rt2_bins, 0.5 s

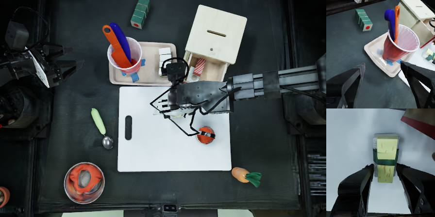R -12 -28 32, 0 2 -100, 13 -99 -2, 36. L 131 259 134, 47 -76 -44, -69 -63 35, 60. Camera -99 17 713, 14 0 -99, -1 -100 0

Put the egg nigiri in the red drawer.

0 128 131 164 124 128 123 172 128 128 128 128 128 128 0
